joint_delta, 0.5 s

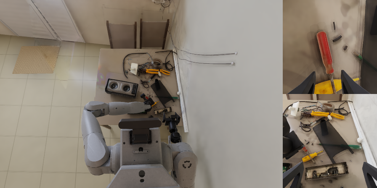R joints 57 -4 -6 146 -6 -23 0, 297 -247 247, 92 1 -40, 1 -100 0, 89. L joints 54 23 -101 -99 130 -34 -58, 462 -95 57, 49 -15 -86, 44 -80 40, 37. Camera 72 9 1413, 33 -2 -95, -2 -100 1

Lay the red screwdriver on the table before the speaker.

L436495558545452557501499
